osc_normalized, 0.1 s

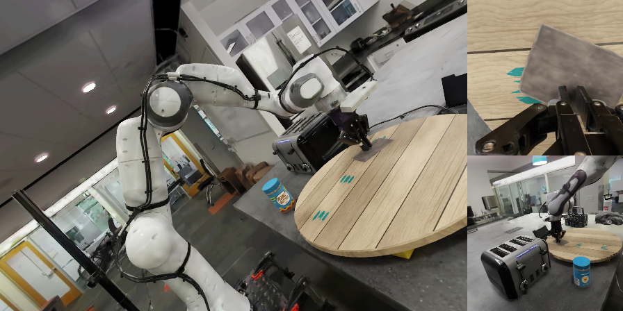R 659 -61 71, 0 -4 -100, -100 -3 0, 15. Camera 112 -680 432, 27 95 -15, 72 -30 -62

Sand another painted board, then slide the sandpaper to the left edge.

[0.029, 0.003, 0.000, 0.000, 0.000, 0.000, 0.67]
